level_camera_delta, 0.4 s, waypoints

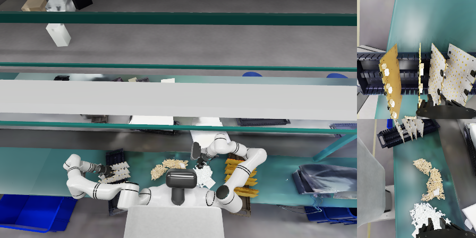R 115 1067 388, -25 97 2, 12 1 99, 22. L -482 1244 391, 42 90 12, -27 0 96, 22. Camera 1355, -1 82 57, 100 1 0

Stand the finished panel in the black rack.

R500500500500500500501 L499442501501500500499
